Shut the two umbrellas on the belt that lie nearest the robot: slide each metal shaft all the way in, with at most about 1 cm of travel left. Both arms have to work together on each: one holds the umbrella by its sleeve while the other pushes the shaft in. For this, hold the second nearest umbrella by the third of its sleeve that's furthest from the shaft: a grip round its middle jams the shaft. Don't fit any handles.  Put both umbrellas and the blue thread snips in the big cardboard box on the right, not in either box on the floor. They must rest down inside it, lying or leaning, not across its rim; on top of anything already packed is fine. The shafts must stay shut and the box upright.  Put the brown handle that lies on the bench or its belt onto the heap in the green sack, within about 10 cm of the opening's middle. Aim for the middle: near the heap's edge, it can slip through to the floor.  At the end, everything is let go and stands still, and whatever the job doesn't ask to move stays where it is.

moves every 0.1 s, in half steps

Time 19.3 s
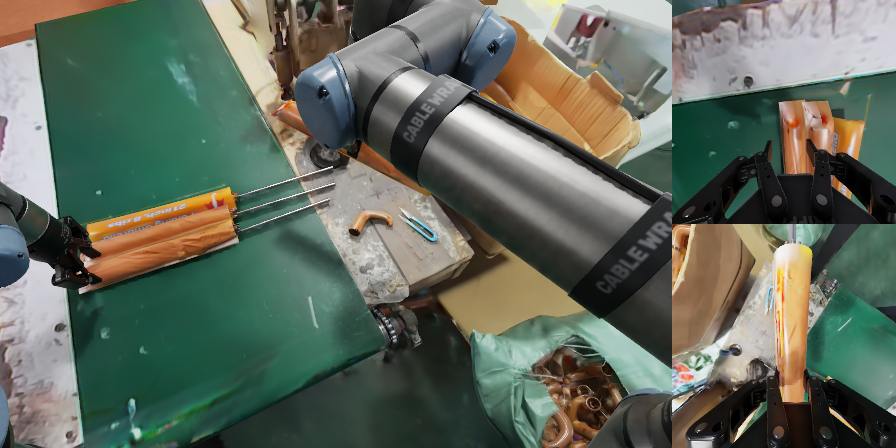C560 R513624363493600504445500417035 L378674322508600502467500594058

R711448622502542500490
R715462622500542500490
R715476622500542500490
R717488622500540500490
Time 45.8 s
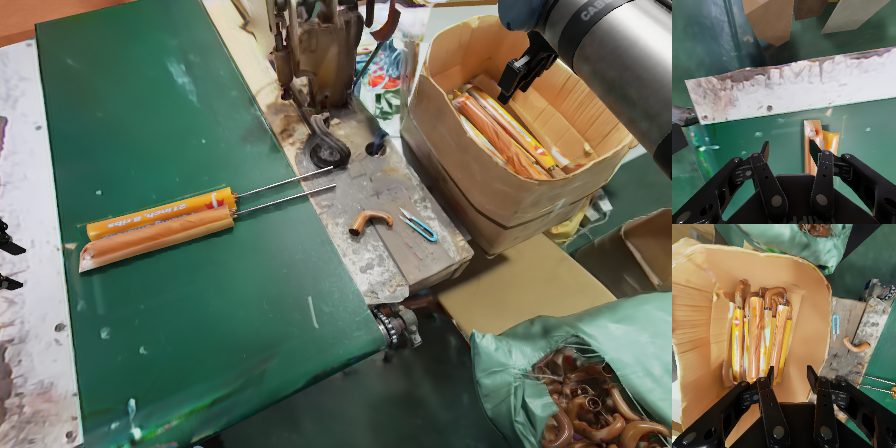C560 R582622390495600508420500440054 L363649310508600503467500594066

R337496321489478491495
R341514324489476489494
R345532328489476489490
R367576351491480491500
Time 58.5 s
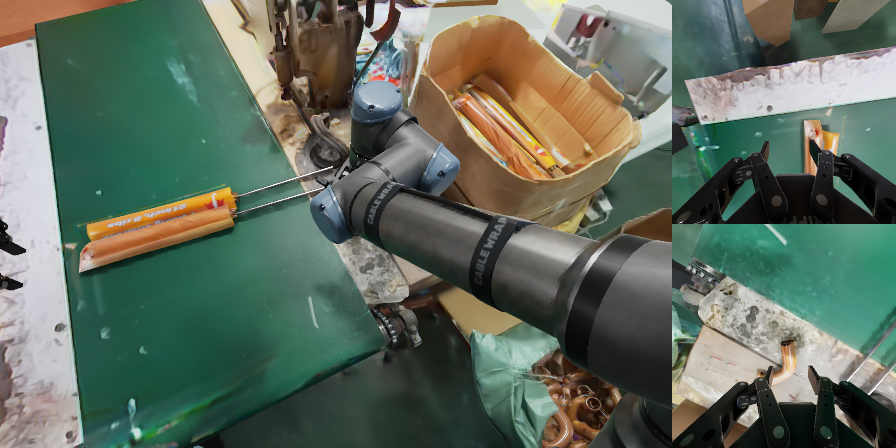C560 R515676359500600500417500556058 L363649310508600503467500594066

R500506498
R500504498
hold
hold
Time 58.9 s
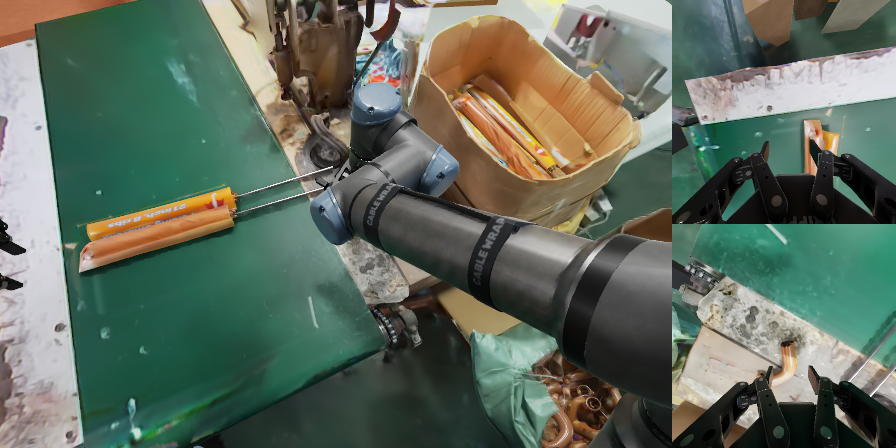C560 R515677358500600500417500556058 L363649310508600503467500594066

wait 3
R496508496
R492520494
R492532494
R494542494
R496544496
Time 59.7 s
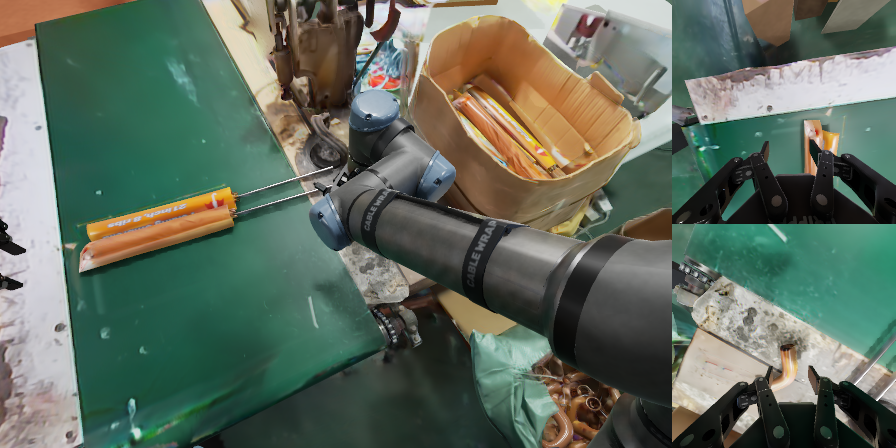C560 R515680357500600500417500556058 L363649310508600503467500594066

R498546498
R498536498
R500526500
R500516500500500500460
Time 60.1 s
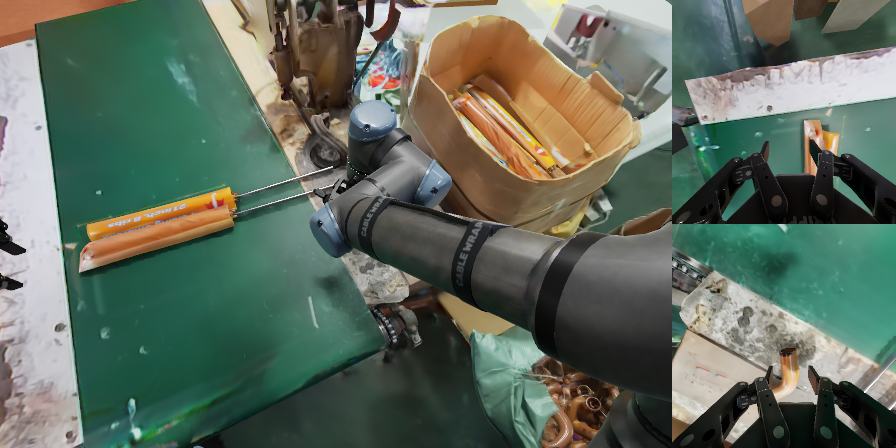C560 R514684357500600500417500556058 L363649310508600503467500594066

R500510500500500500460
R500506500500500500460
hold
R500502500500500500460
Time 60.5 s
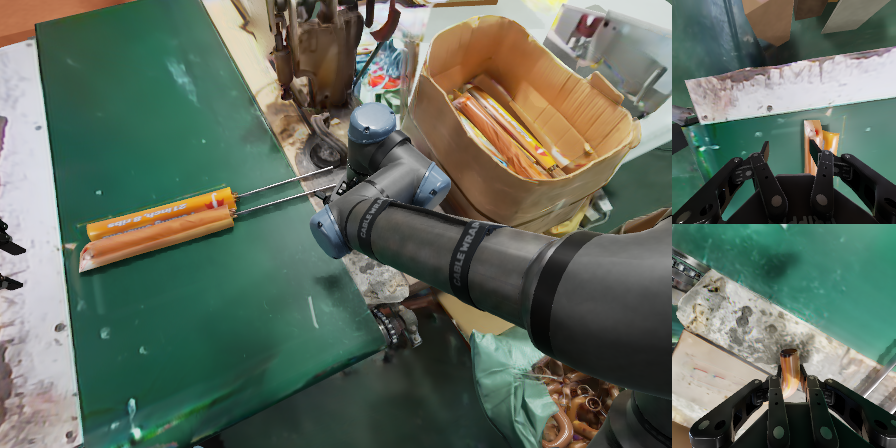C560 R514685357500600500417500556029 L363649310508600503467500594066

R500500500500500500471
R500500500500500500471
R500486500500500500471
R500472500
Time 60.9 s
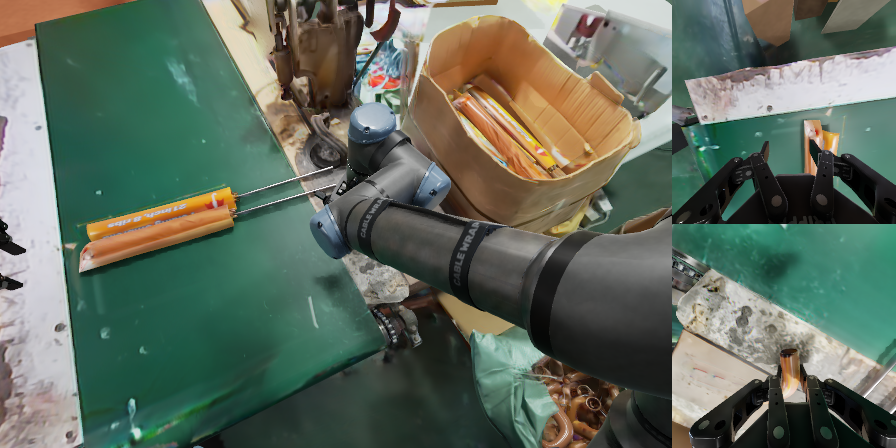C560 R514685357500600500417500556029 L363649310508600503467500594066

R508438493
R515404487
R545398459500492500490
R572404434500484500490
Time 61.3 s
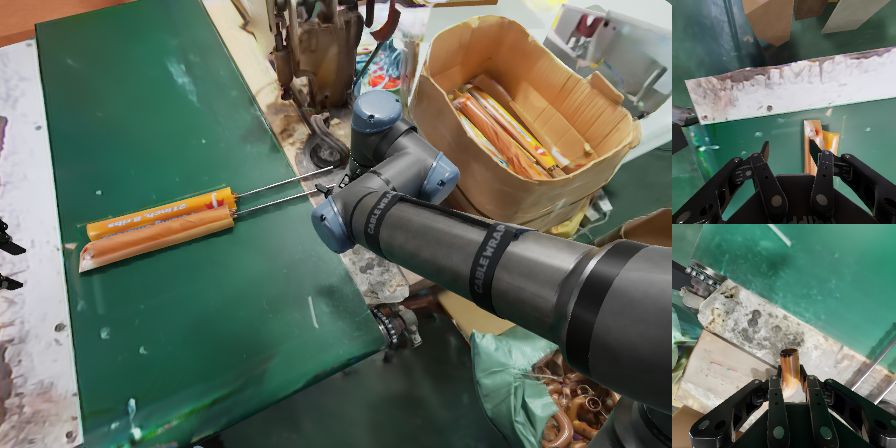C560 R516677355500600500417500555029 L363649310508600503467500594066

R613426399500476500490
R642448373500470500490
R662464354500466500490
R672474343500464500490
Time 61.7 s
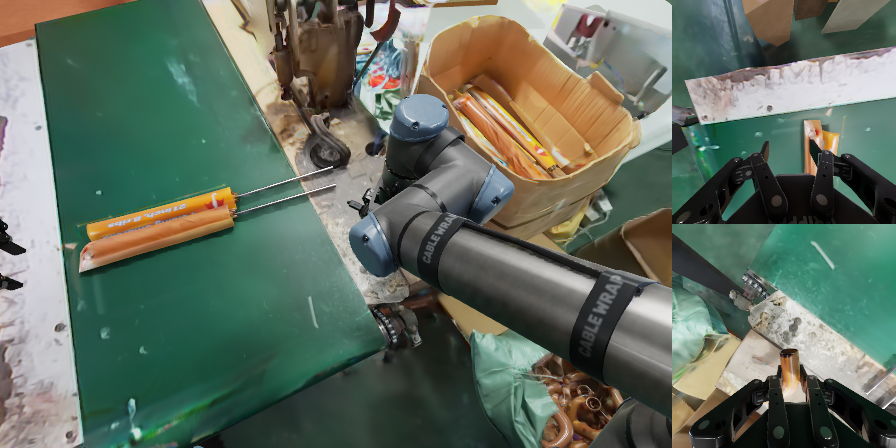C560 R532669341500600499411500545029 L363649310508600503467500594066

R679480339502462500490
R681484337502462500490
R685490337502462500490
R685496337500462500490
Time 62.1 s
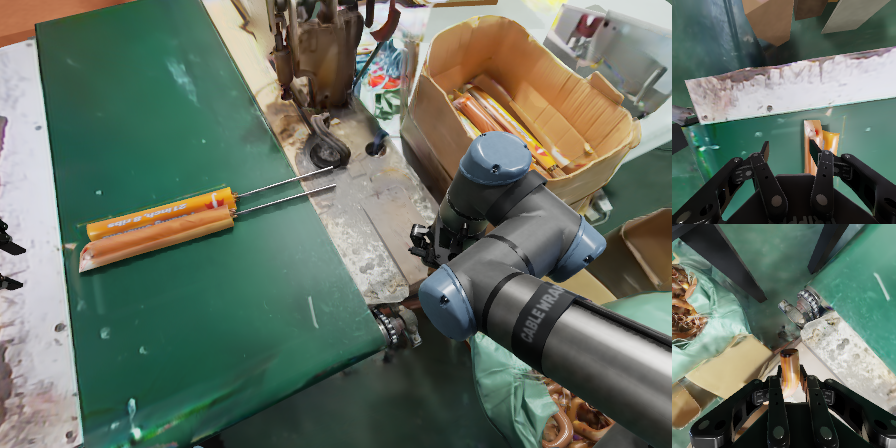C560 R551667324500600500405500532029 L363649310508600503467500594066

R689508340500460500490
R690516344500460502490
R692530348500458502490
R692540352500458504490
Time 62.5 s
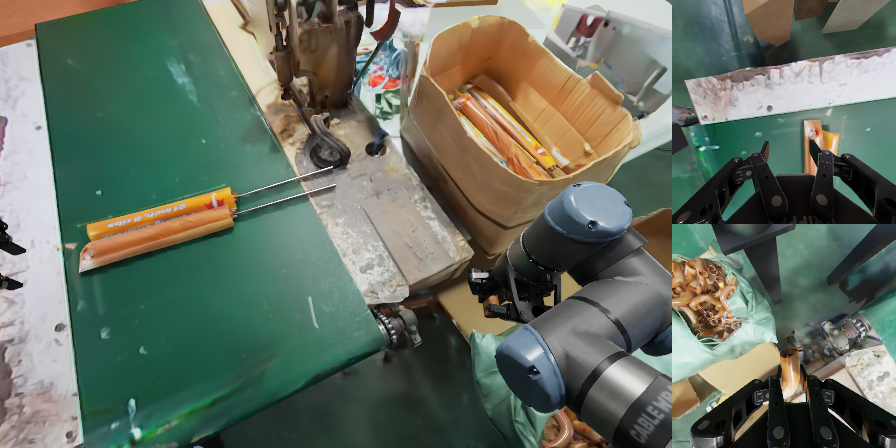C560 R576669303500600500401500514029 L363649310508600503467500594066

R693552358500458504490
R693560362500458504490
R693568366500458506490
R693572368500458506490
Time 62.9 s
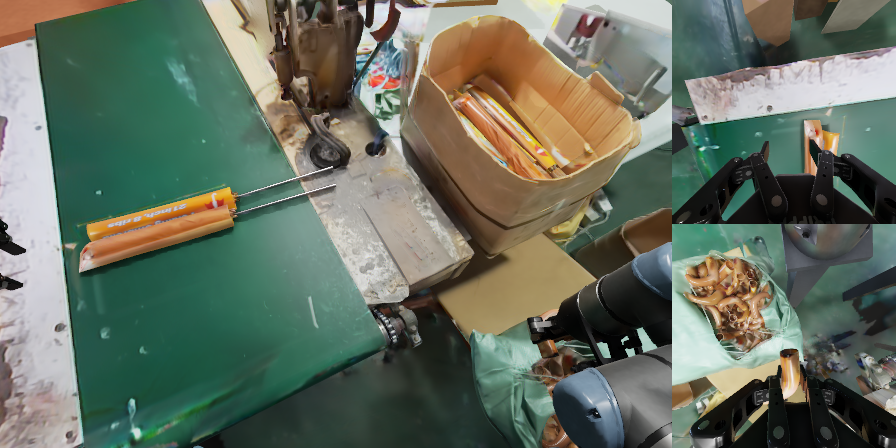C560 R600676287498600499400498497029 L363649310508600503467500594066

R687586370500454506490
R683596371500452506490
R658624382500462504490
R637648390500472504490
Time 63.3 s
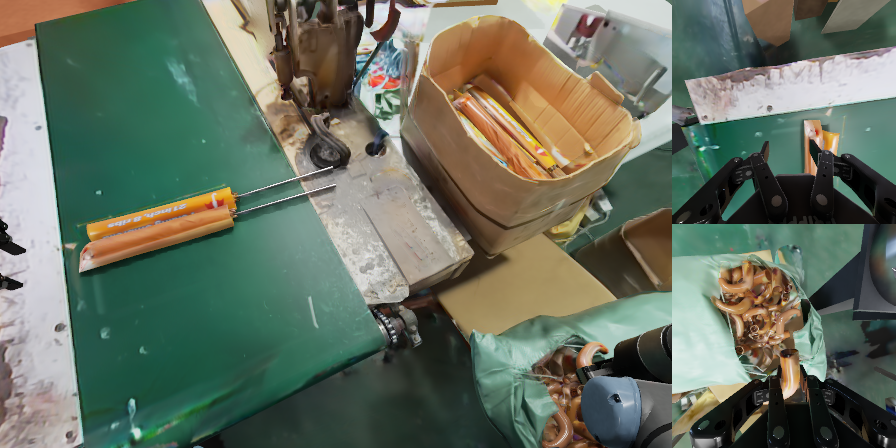C560 R622687273496600498402496478029 L363649310508600503467500594066

R598672410502482502490
R565690426502490502490
R538676444
R519656457
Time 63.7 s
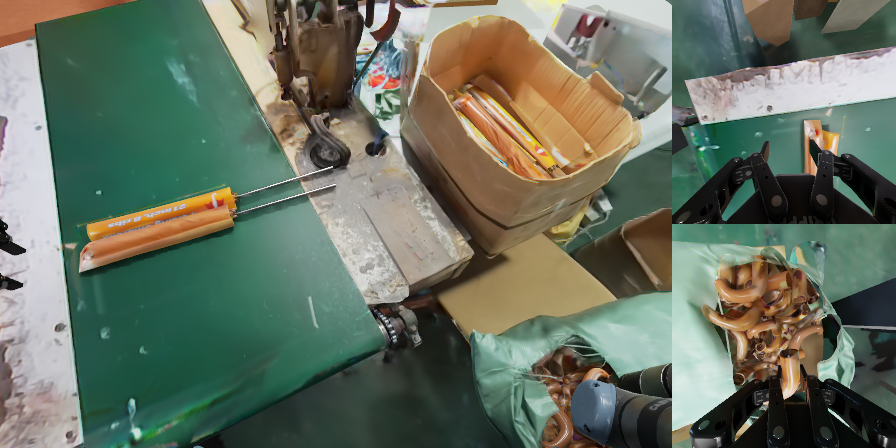C560 R632709264495600499404495473029 L363649310508600503467500594066

R510618471
R503586480
R501562490
R500550494
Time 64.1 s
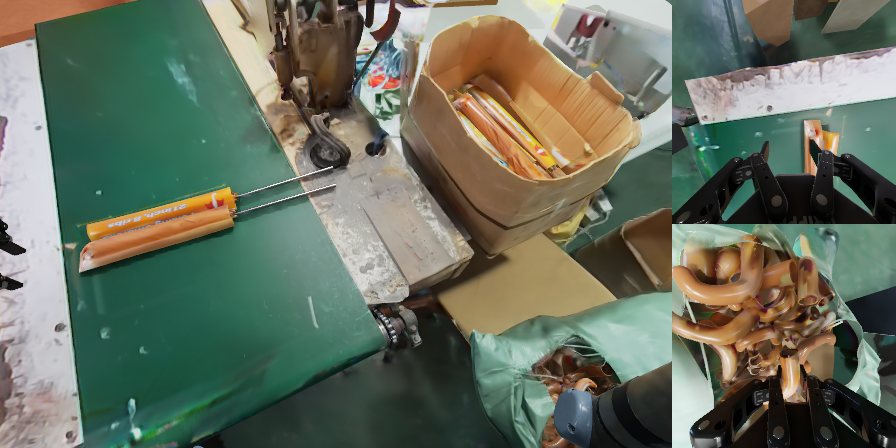C560 R633721261495600499404495472029 L363649310508600503467500594066

R500540498
R502536500
R502528502500500500516
R502520502500500500516
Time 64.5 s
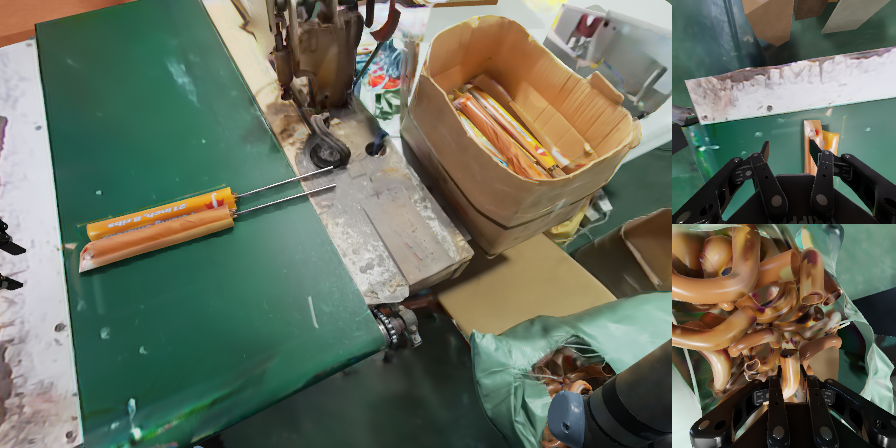C560 R633725261495600499404495472029 L363649310508600503467500594066

R502512502500500500516
R502506502500500500516
R502502502500500500510
hold
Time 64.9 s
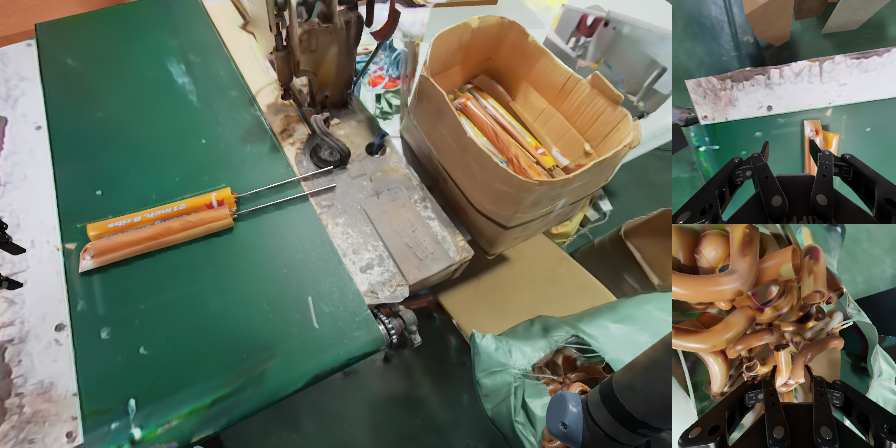C560 R633726261495600499404495472045 L363649310508600503467500594066

hold
hold
R500486500
R500474500
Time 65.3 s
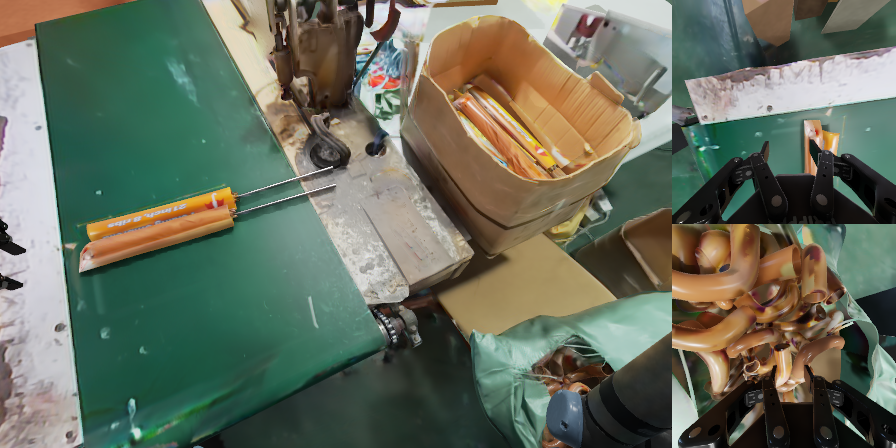C560 R633726261495600498404495472045 L363649310508600503467500594066

R502434502
R502400502
R507354508500500500513
R511320515500500500513
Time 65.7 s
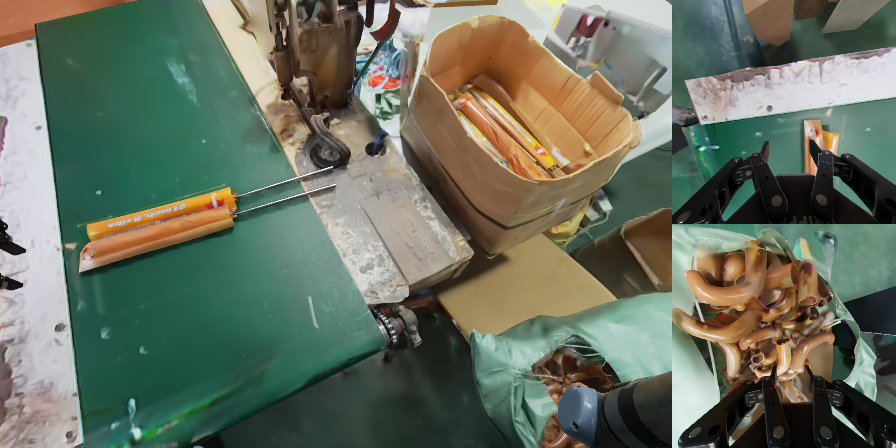C560 R633715262495600498404495472045 L363649310508600503467500594066

R515312519500500500522
R517314521500500500522
R513346515500500500513
R511378511500500500512
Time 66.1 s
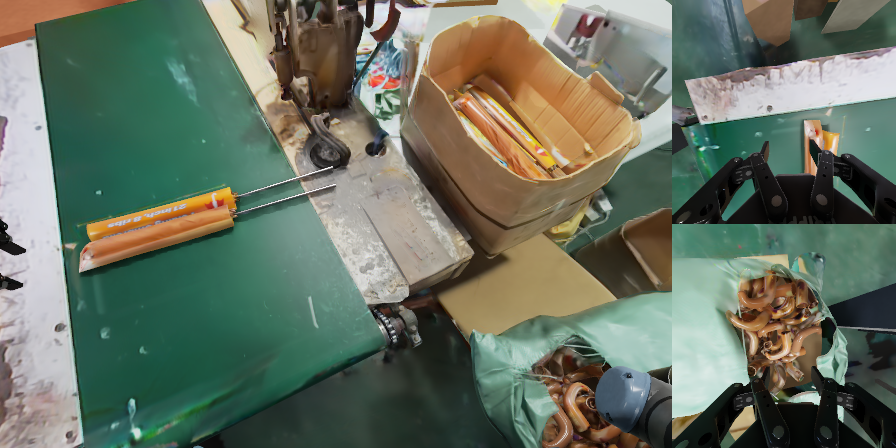C560 R636694265495600498404494472067 L363649310508600503467500594066

R506420504
R504452502
R502474502
R500488500
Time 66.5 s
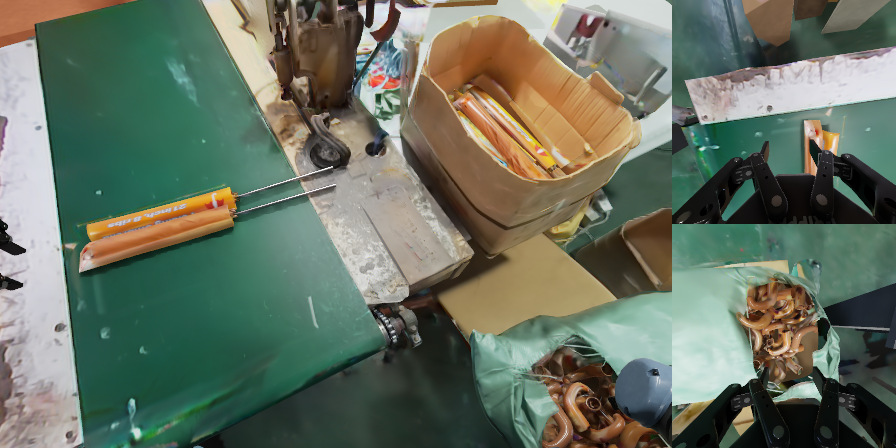C560 R636687265495600498404494472070 L363649310508600503467500594066

R500494500
hold
hold
hold
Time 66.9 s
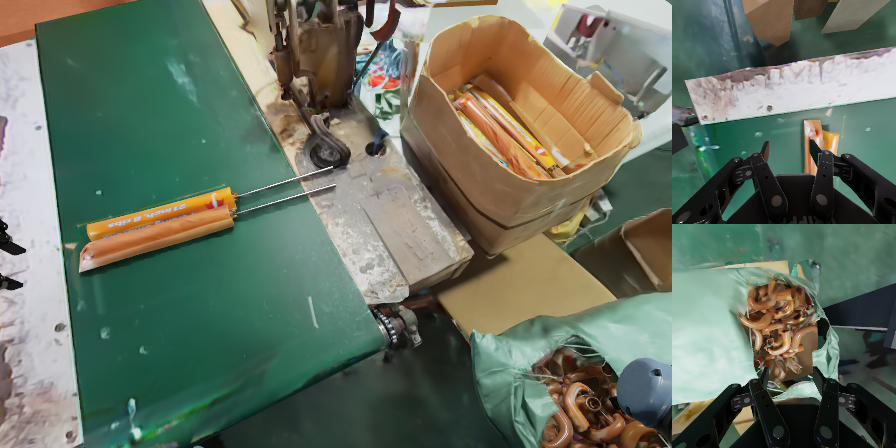C560 R636686265495600498404494472070 L363649310508600503467500594066

hold
hold
hold
hold
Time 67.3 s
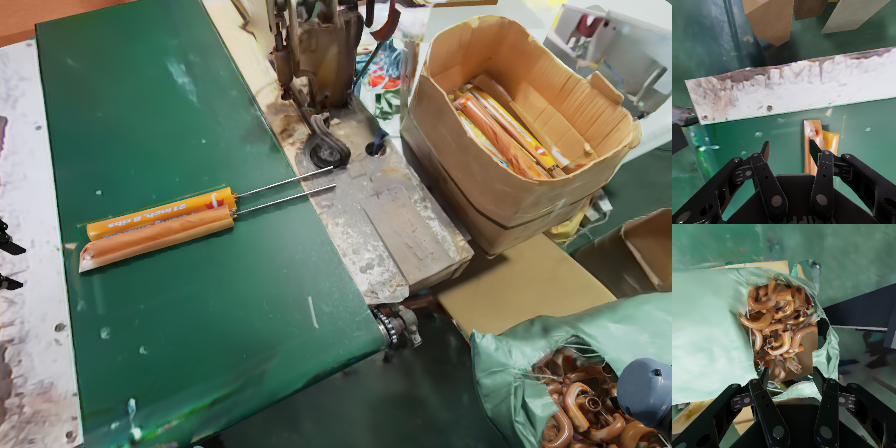C560 R636686265495600498404494472070 L363649310508600503467500594066

hold
hold
hold
hold
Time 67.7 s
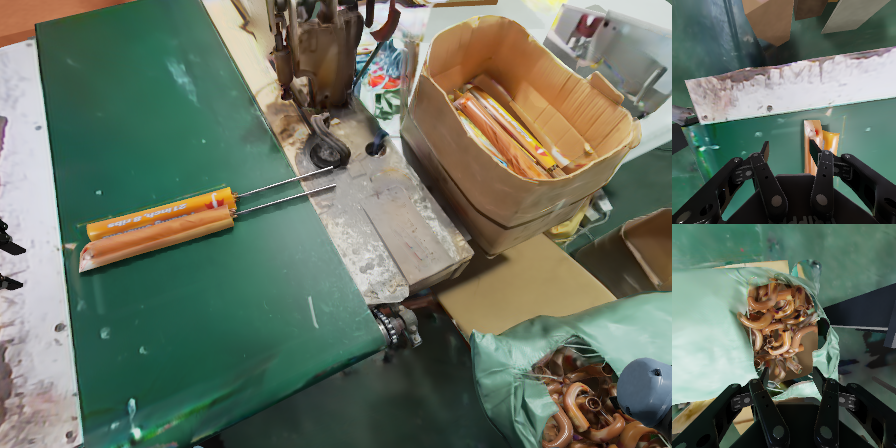C560 R636686265495600499404495472070 L363649310508600503467500594066

hold
hold
hold
hold
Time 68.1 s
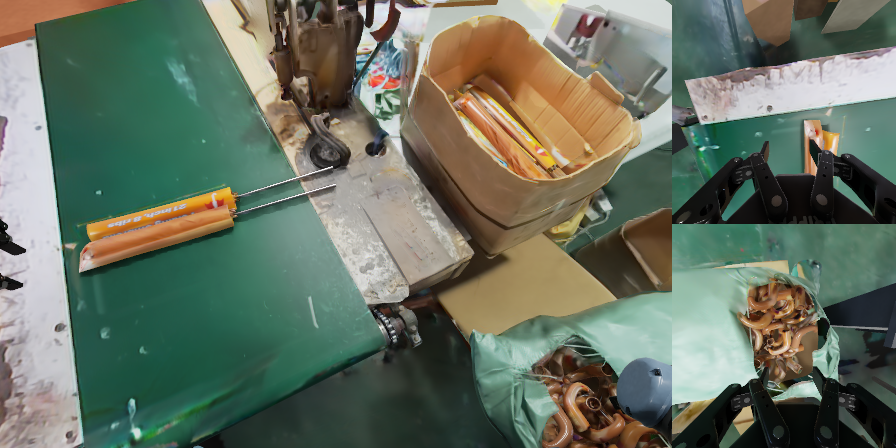C560 R636686265495600499404495472070 L363649310508600503467500594066

done
